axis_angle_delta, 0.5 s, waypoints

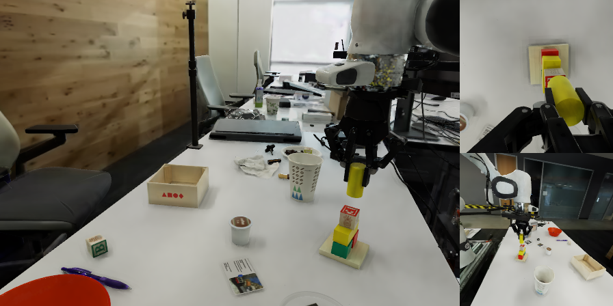R 367 10 167, -1 -3 -100, -92 39 0, 29. Camera 448 577 400, 26 -90 -34, -96 -28 1

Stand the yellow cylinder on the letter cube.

position: 0.4 0.6 -0.9; rotation: 0.45 -0.13 0.89 3.1; gripper: 0.0
